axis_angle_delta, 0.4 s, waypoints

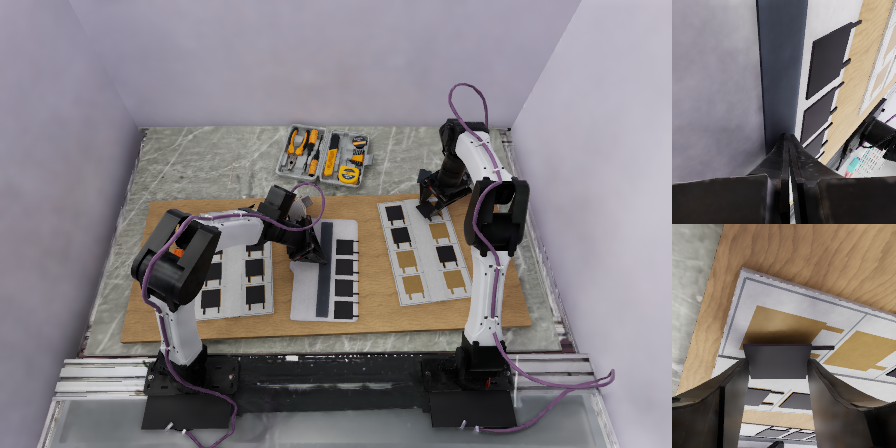R 431 -273 42, -6 1 -100, -87 -50 5, 43. L 280 16 33, 8 -71 -70, 4 -70 72, 0. Camera -164 10 964, 50 -2 -86, -1 -100 2

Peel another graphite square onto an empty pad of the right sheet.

right position: 0.7 -0.9 1.8; rotation: -0.01 -0.27 -0.96 14.4; gripper: 3.3
left position: -0.2 0.5 -0.8; rotation: 0.76 0.55 0.34 2.7
